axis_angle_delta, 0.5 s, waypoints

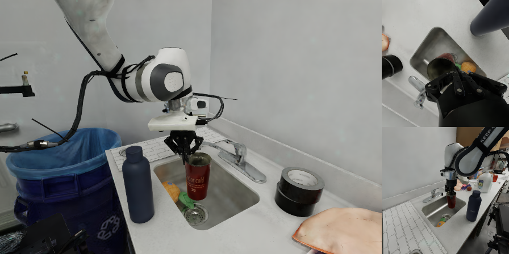R 536 56 116, 4 -9 -100, -48 87 -10, 5. Camera 173 -342 447, 65 67 -36, 71 -70 -1

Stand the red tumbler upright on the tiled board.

position: -3.6 18.6 10.5; rotation: -0.59 -0.55 0.59 1.1; gripper: 0.0
